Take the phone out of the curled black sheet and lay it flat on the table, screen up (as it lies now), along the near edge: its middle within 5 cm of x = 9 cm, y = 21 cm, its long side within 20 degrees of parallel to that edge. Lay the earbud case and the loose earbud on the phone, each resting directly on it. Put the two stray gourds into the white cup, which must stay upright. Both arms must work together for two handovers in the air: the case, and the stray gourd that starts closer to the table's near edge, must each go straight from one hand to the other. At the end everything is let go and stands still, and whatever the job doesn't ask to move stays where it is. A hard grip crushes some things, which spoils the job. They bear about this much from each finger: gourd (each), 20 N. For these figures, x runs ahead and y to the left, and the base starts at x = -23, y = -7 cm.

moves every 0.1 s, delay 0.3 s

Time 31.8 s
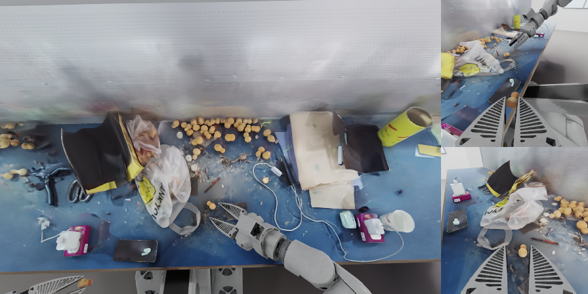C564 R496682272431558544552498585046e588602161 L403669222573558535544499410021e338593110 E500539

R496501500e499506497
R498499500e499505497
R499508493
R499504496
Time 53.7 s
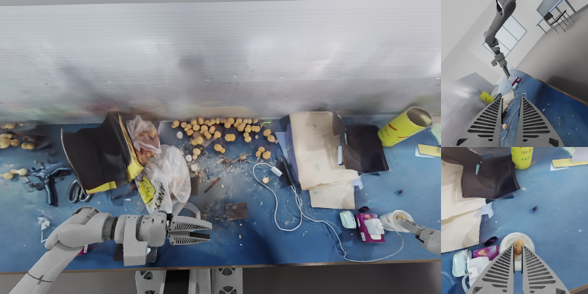C564 R655681263512590542596500472015e581603179 L492657255598518497484575436035e371626190 E500539

R493506500
hold
R503497499
R502499500
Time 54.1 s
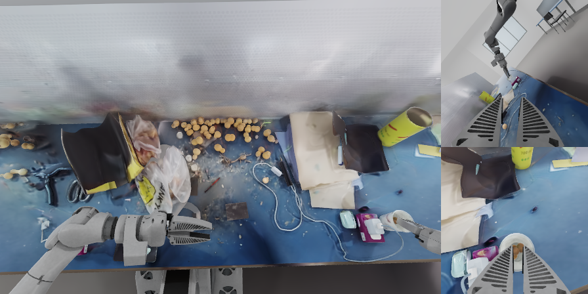C564 R655681264512590542596500472018e581604180 L492657255598518497484575436035e371626190 E500539

hold
hold
hold
hold
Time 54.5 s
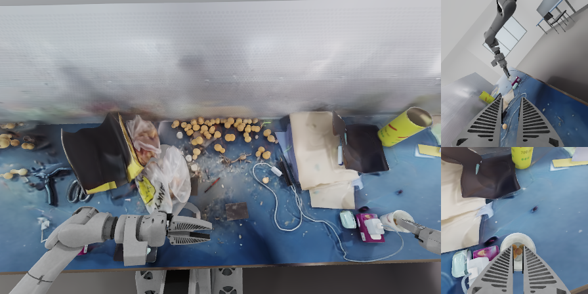C564 R655681263512590541596500472019e581604180 L492657255598518497484575436035e371626190 E500539

hold
R500494500
R500489500
R501478502
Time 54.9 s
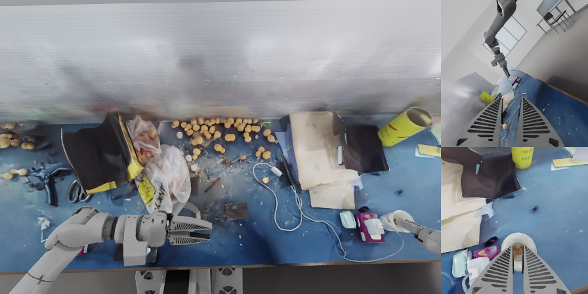C564 R655681264512590541596500472019e581604180 L492657255598518497484575436035e371626190 E500539

R500471503
R492470509503499498507
R485474513505499498507
R476490508503499497512
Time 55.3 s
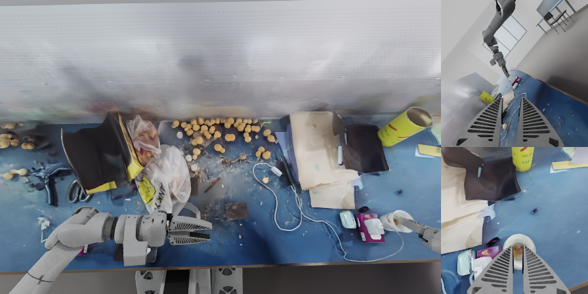C564 R654676264512590541596500472019e581603179 L492657255598518497484575436035e371626190 E500539

R468496513505498497510
R460507510504497496514
R456511510504497497511e490538480
R452514500504497498513
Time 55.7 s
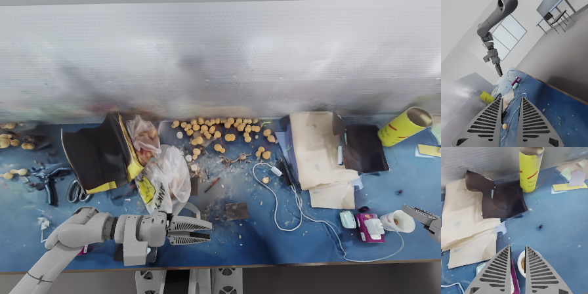C564 R647661272514584552596502472030e583603173 L492657255598518497484575436035e371626190 E500539

R452512490505498498509
R454519473502499498510
R453523464501499499507
R456523463501499499510
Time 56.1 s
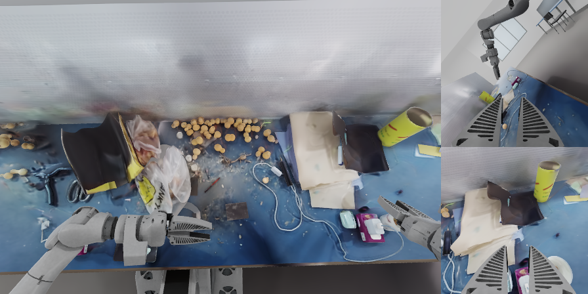C564 R630659276515578561597501475046e581616163 L492657255598518497484575436035e371626190 E500539

R457522465502499499507
R473525475502499499506
R488529483501499500500e494500455
R505531492502499500500e502488460
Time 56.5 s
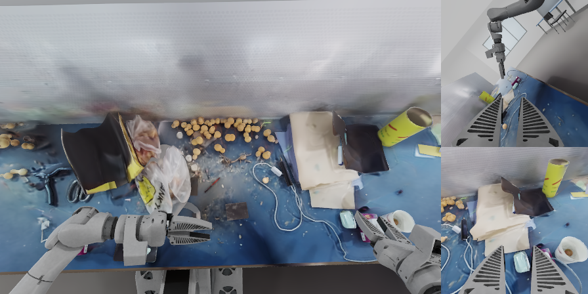C564 R615663266516574565597500476056e578627146 L492657255598518497484575436035e371626190 E500539

R514534495
R516535497500500499500
R516531499
R511522500
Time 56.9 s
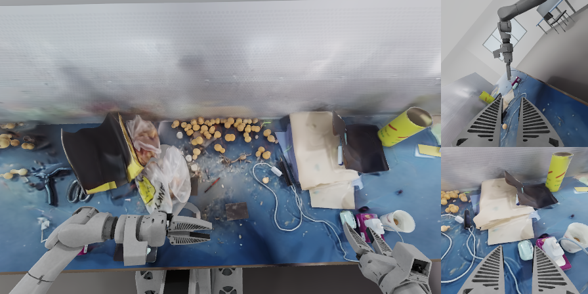C564 R610674258516572568597500477061e574630130 L492657255598518497484575436035e371626190 E500539

R508514500501500500500
R504506501e501497495
R501503500
R498502501
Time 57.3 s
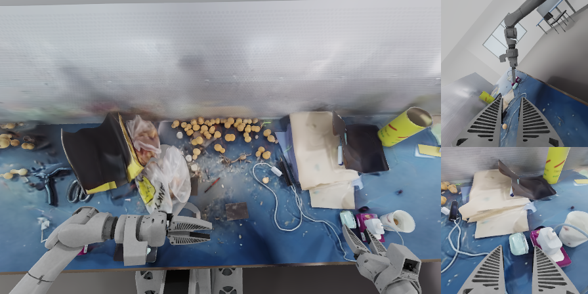C564 R616685258516572568597500477061e574629126 L492657255598518497484575436035e371626190 E500539

R498501501
hold
hold
hold
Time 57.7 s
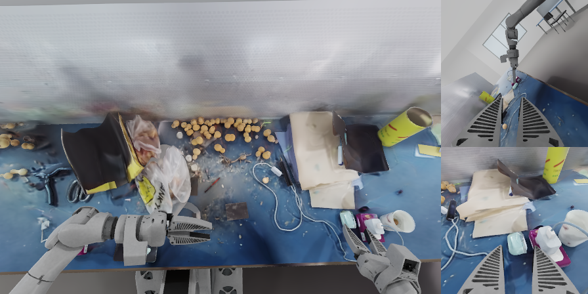C564 R617686258516571568597500477061e574629125 L492657255598518497484575436035e371626190 E500539

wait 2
R500502501
R501504502
R502503502
R502502503
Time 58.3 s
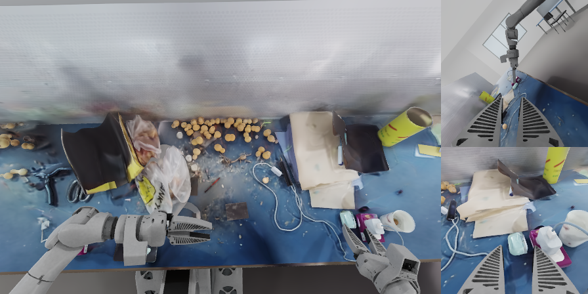C564 R616687258516571568597500477061e574629125 L492657255598518497484575436035e371626190 E500539

R501503504
R501503504
R502501503
R502502503
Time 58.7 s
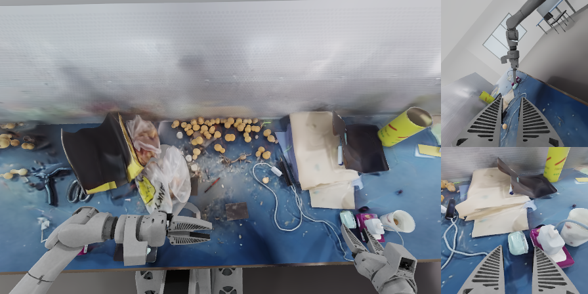C564 R616689259516571568597500477061e574629125 L492657255598518497484575436035e371626190 E500539

R501503504
R501503504
R502501504
R502502504
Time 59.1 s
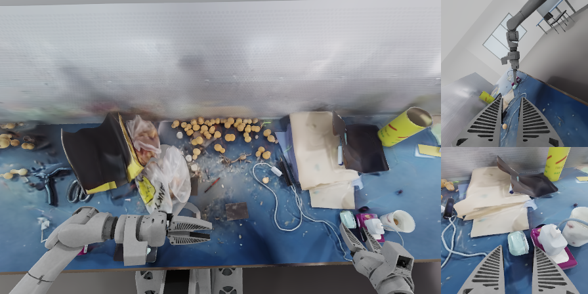C564 R616690260516571568597500477061e574629126 L492657255598518497484575436035e371626190 E500539

R502503504
R501503504
R501501503
R502501503
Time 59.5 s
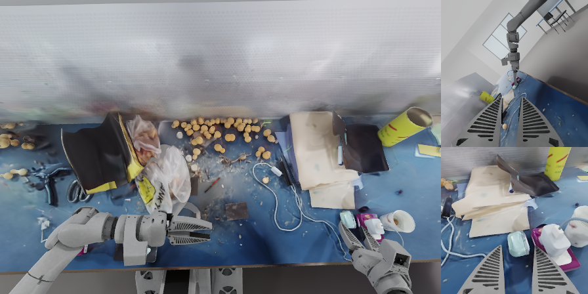C564 R617692261516571568597500477061e574630127 L492657255598518497484575436035e371626190 E500539

R502503504
R501503504
R501501503
R501500502
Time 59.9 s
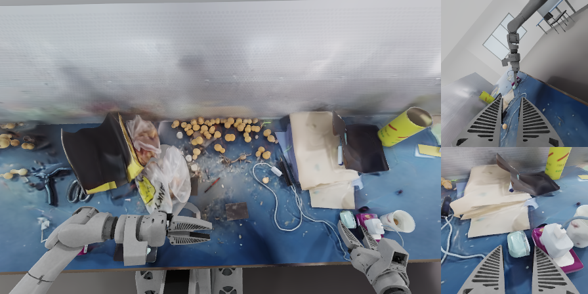C564 R617693261516571568597500477061e574630128 L492657255598518497484575436035e371626190 E500539

R499499502
R496499501
R497499501
R496501500
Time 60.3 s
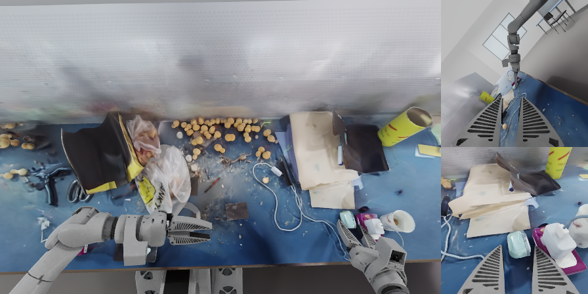C564 R617694262516571568597500477061e574630128 L492657255598518497484575436035e371626190 E500539

R495501499
R494501499
R495501498
R495502498
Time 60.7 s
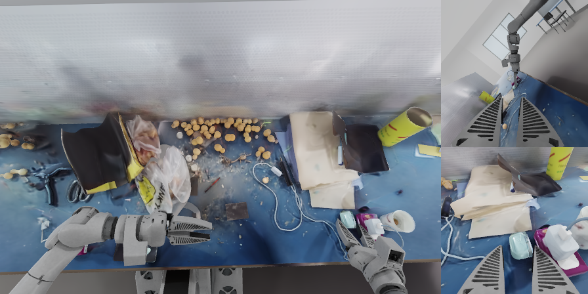C564 R615693263516571569597499477061e573631128 L492657255598518497484575436035e371626190 E500539

R495502498
R496502498
R498503498
R499503498
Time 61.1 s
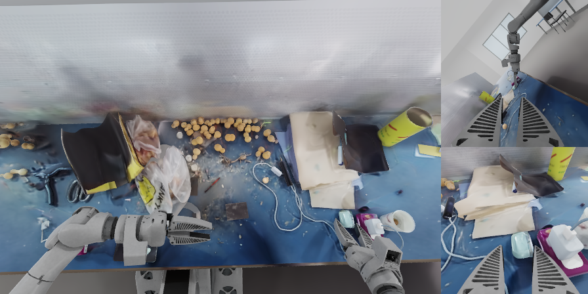C564 R614693263516571569597500477061e573631128 L492657255598518497484575436035e371626190 E500539

R499502498
R500502498
R500502498
hold
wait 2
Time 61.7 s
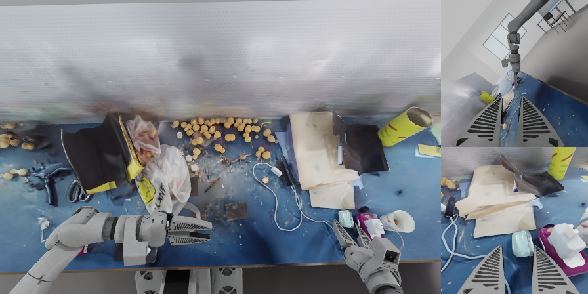C564 R613693263516571569597500477061e572631127 L492657255598518497484575436035e371626190 E500539

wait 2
R502500501
R504501503501499500500
R506501505
R508501506500498499500
R506500506
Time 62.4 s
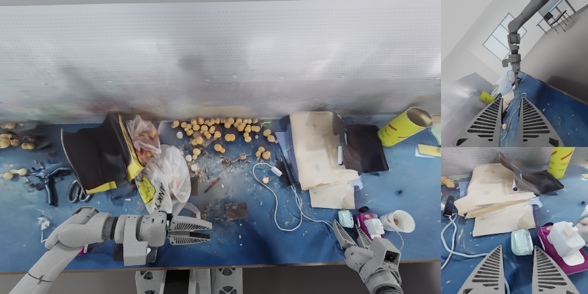C564 R613694262516571568597500477061e573631128 L492657255598518497484575436035e371626190 E500539

R504498505
R502498504501500500491
R501498503501500500491
R500498503501499499485
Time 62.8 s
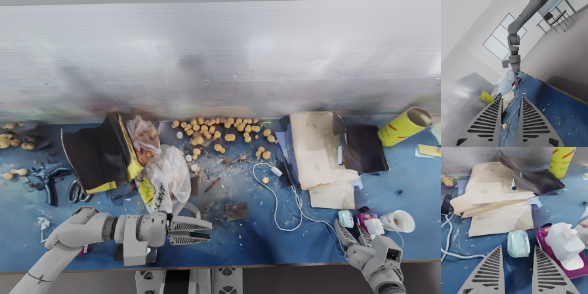C564 R615695263515572568598500479061e574630129 L492657255598518497484575436035e371626190 E500539

R500498503501499499491
R500499502501500500460
R500499501500500500460
R500499501500500500460
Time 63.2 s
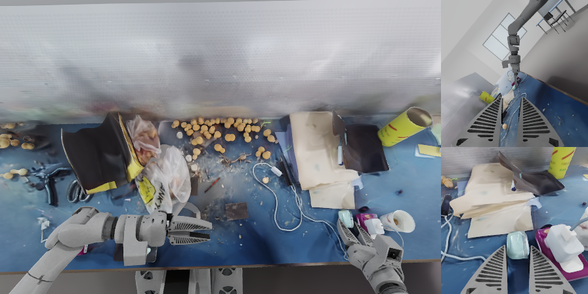C564 R616695264515571569598500479046e574630129 L492657255598518497484575436035e371626190 E500539

R500499501500500500460
R500500500500500500460
hold
R499496500
R498492499
R493482498500498500490
R487475497500496500490
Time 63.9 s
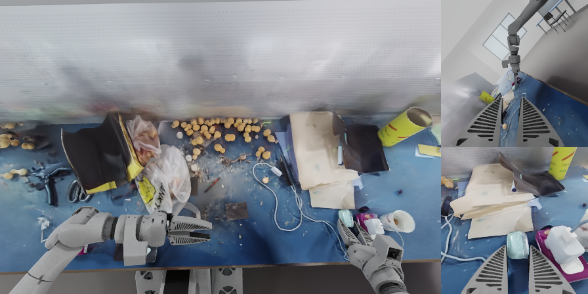C564 R616695264515571569598500479044e574630129 L492657255598518497484575436035e371626190 E500539

R473472500499491500490
R462472503499487500490
R451477509499482499490 L498500500498499502500
R443484513499478499490 L497500500496498503500
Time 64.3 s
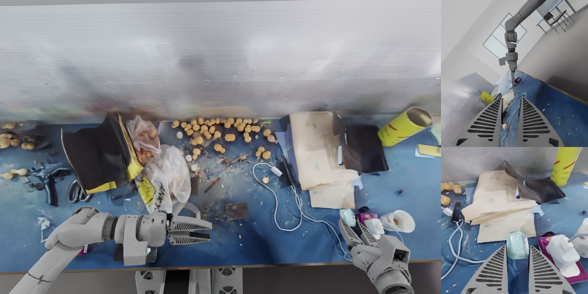C564 R612686264512570570599500483044e576628129 L492657255598518497484575436035e371626190 E500539

R440487516500476499490 L493501500492495507508
R438488518500475499490 L490502500488492511508
R437488519500474499490 L486503499485491513511
R438487520500474499490 L485504498484490514508
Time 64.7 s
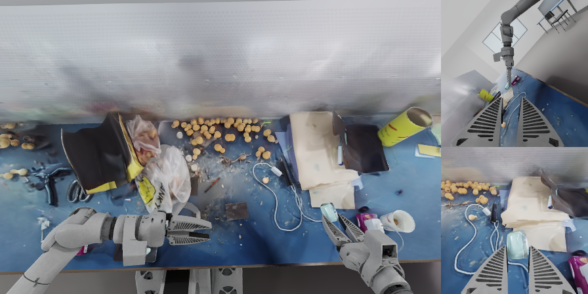C564 R590677268493571570599500510044e580621130 L492657255598521499484572432037e368626188 E500539

R440487515501475499490 L485504499484490515510
R442485512501475499490 L485503498483490515507
R443489501501475499490e504491523 L484500500483489515511
R446488494502476499490e502496518 L484499501484489516508
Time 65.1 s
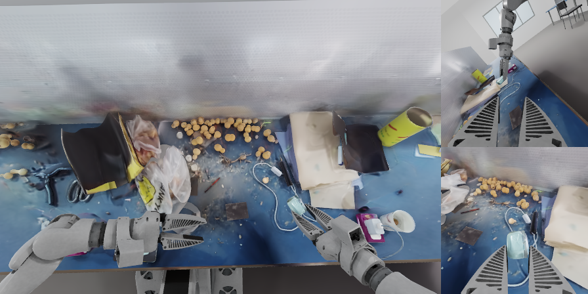C564 R564674273468571562589501545044e585613138 L487657255592538505483552417050e358621183 E500539

R446486492502477500490 L485498501483489516511e499472521
R448489490502477499490 L487498501483489515508e505469527
R455491490502479499490e501494520 L490497505485490515506
R458491491501481500490e500497521 L497497504487491513500
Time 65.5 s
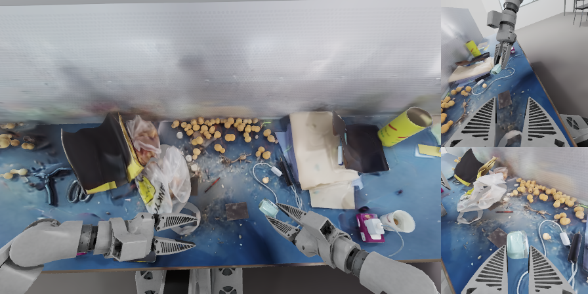C564 R540671270448571547568501573044e587608146 L481658255581558506489525404063e355614185 E500539

R461484498503483500490 L504496503491494508500
R465481501504484500490 L506497501495497504500
R464483498503484500490 L504498500498499502500e503488508
R462479502505483500490e487529527 L502498499e499489504
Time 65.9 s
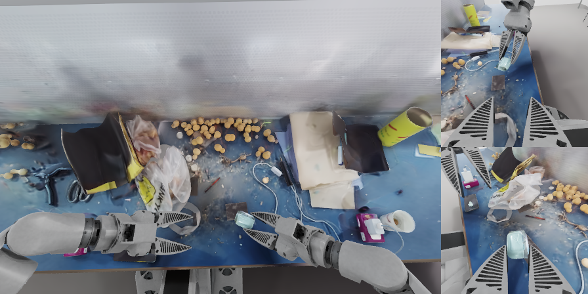C564 R521672262437572529545503589044e587606154 L478659255568573502500503400070e359604196 E500539

R456480500504482501490e481536531 L498497505
R450486494502481502490 L500499502
R460486497502485501490
R472486501503489501490
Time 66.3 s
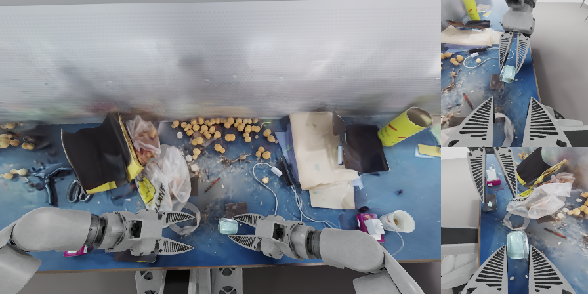C564 R507670258432572514522501598044e585609163 L479659255566575501502499400070e361601200 E500539

R486492501502495501490
R495496502e500497504 Le498495500
R499498501e502496502 Le498495500
R501498501 L498499503
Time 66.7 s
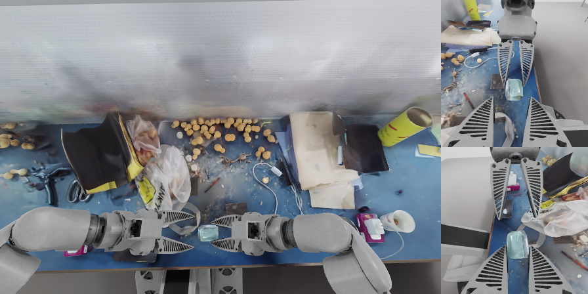C564 R494667255430571502503500600044e579617172 L479659255566575501502499400070e361600200 E500539

R500498501
R499499501
hold
hold
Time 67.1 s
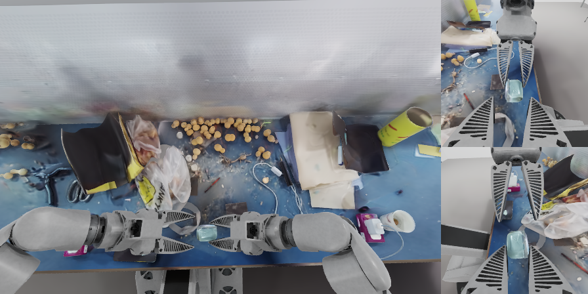C564 R493667255429571502503500600044e579616173 L479659255566575501502499400070e360599200 E500539

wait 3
L503503500
L506506499
L512511498500499500495
L516515497500498500495
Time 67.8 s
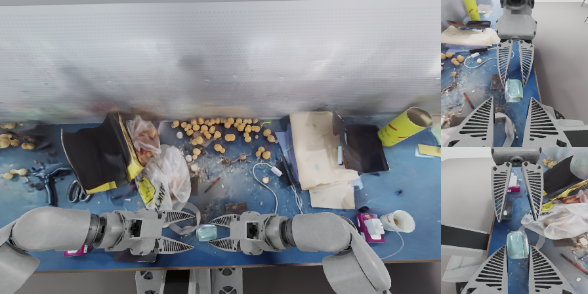C564 R493666255429571502503499600044e579616173 L479659255566575501502499400070e361599200 E500539

L514515496
L512513496
L507508499
L504505499
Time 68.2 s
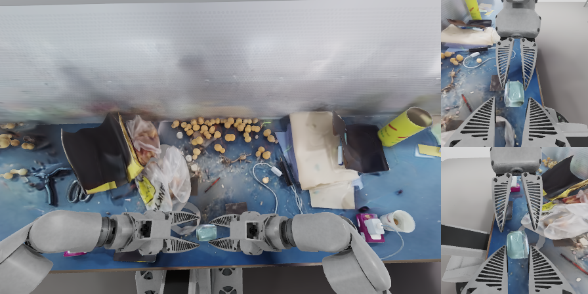C564 R493666255429571502503499600044e579616173 L484663255566575502504500400065e363602201 E500539

L502503500500500500495
L501502500500500500495
L501501500500500500490
L501501500500500500490
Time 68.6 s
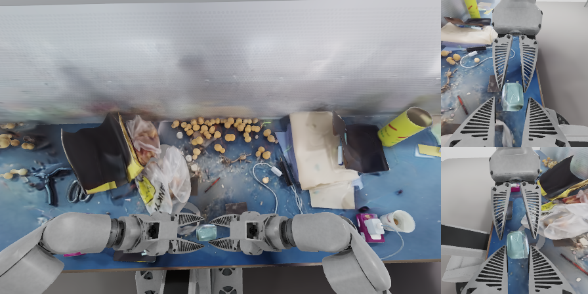C564 R493666255429571502503499600044e579616173 L486666255566575502504499400065e365604201 E500539

L501501500500500500490
L501501500500500500490
L501501500500500500491
L500500500500500500494
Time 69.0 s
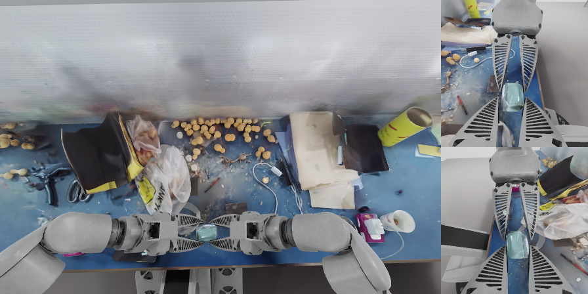C564 R493666255429571502503499600044e579616173 L486666255566575502504499400049e365604201 E500539

L500500500500500500495
L500500500500500500495
R500499500499500500522 L500500500500500500505
R500499500499500500522
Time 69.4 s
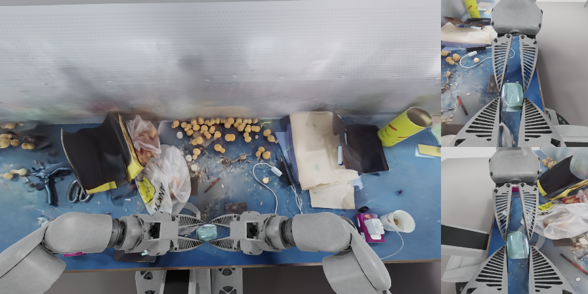C564 R493667255429571503503499600044e579616173 L486666255566575502504499400044e365604201 E500539

R500499499500500500521
R501501499500500500505
R506501500e506490499 L497500500
R510499500e507487499 L494500500
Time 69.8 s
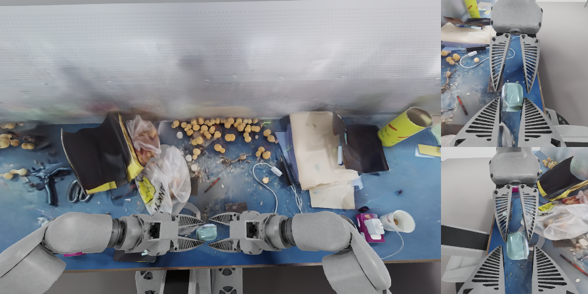C564 R493666255429571502502499600062e579616173 L486666255566575502504499400044e365604201 E500539

R519494501501502499500 L483501499500499500500
R523492498501503500500 L475501498
R524494494500504500500 L464506494499497500500
R523497492500505500500 L456508492499495500500
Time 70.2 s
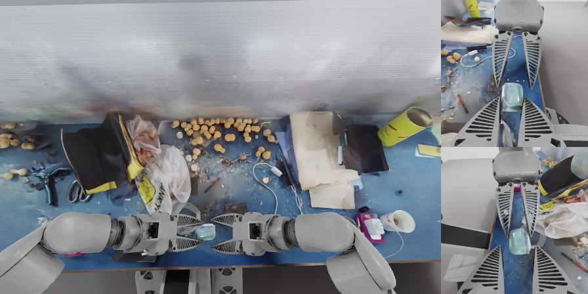C564 R495666254429570502503500600064e581612171 L484666255566575503505500400044e363604200 E500539

R521497491500506500500 L451512490499494500500
R520499489499506500500 L450513489499493500500
R519500488499505499500e503495477 L449515488499493501500
R516510481496505500500 L449516487499494501500
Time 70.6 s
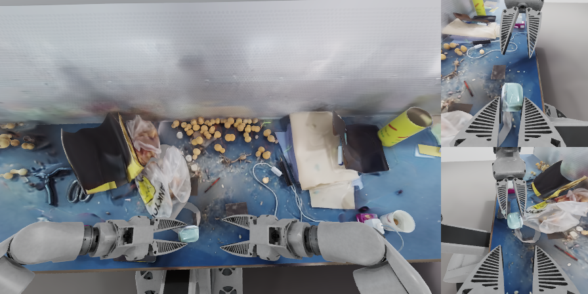C564 R502662254428569507508499600064e585606166 L473667253567574505509500400044e355604192 E500539

R516516476494506501500 L449515487499494501500
R517514478495506501500e494531475 L448515487499493501500
R517506480496507502500e492532474 L449516486499493501500
R518497485498508503500 L449517485499494502500e487476460
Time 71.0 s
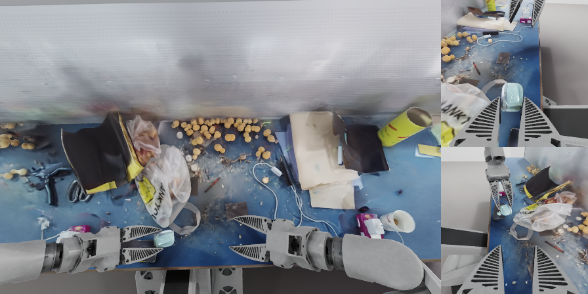C564 R511655253429568516517495598064e588601156 L451671249566574513519500402044e342599173 E500539

R519497485499509502500 L454518486498495502500e492480467
R520498485499509502500 L461526480496496501500
R512501487498505502500e500499481 L469524485497496500500
R505503492498502501500e503491490 L473524488498497501500e499494487
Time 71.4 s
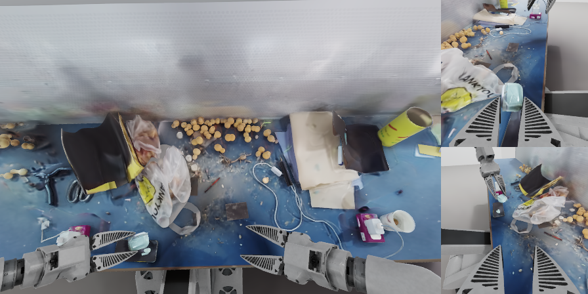C564 R519654248429567522527497596064e586611147 L431673247564574521528502404044e335589157 E500539

R501504496 L479522491e499511487
R500502499 L486527486496498499500
L492516493
Re503491498 L494510497e499518491
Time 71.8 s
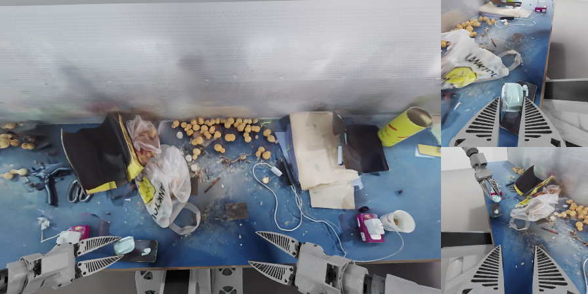C564 R523653245430566525534499594064e586612140 L419680243562575523533502406044e335583150 E500539

Re503491498 L497504499e499517492
R500504498 L501501498
R500500500
hold
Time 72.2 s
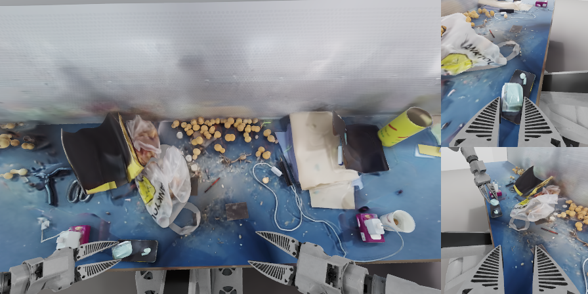C564 R523653245430566526534499594064e586610140 L415687241562575522534500406044e335588148 E500539

hold
hold
hold
hold
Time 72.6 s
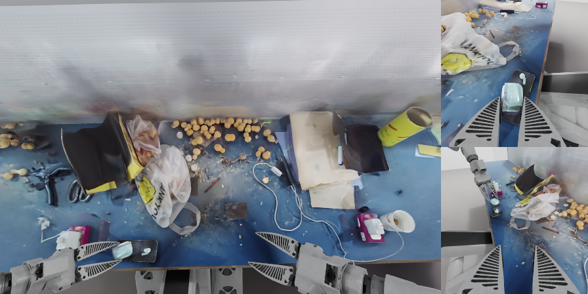C564 R523654244430566525534500594064e586610139 L415687241563574522534499406044e335590147 E500539

hold
L500503500
L500507500
L500510501e501522494
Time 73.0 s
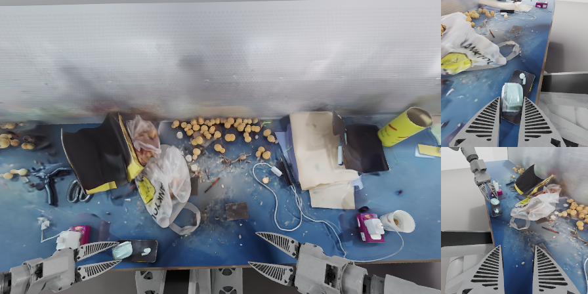C564 R523654245430566525533499594064e587610139 L415687241563575522534499406044e335590147 E500539

L501512502e502528492
L503508501
L502504501
L500502501e502513495
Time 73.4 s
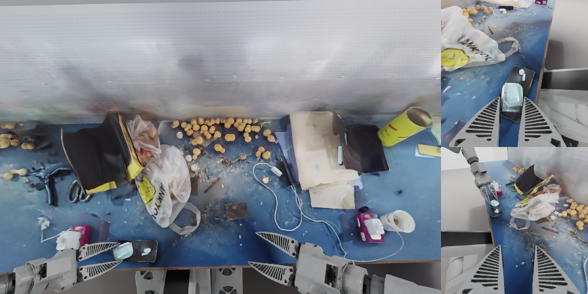C564 R523654245430566525533499594064e587610139 L415690240562575522534499406044e335593146 E500539

Le502514494
L502500501500499499521
L502500500500500500521
L501500500500500500513
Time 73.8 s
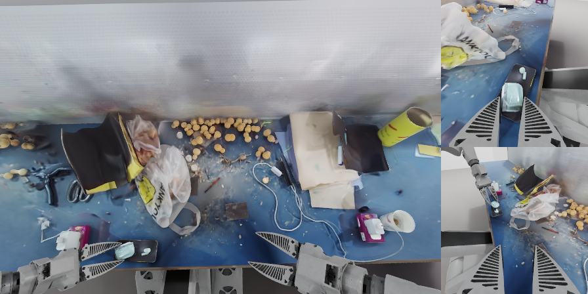C564 R523654245430566525533499594064e587610139 L415693240562575522534499406044e336600144 E500539

Le501504497
Le501504497
hold
hold
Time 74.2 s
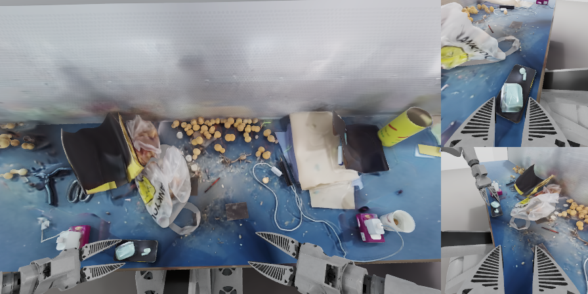C564 R523654245430566525533499594064e587610139 L415693240563575522535499406063e336602144 E500539

hold
L498496499
L497493499
L494486494
L491478492
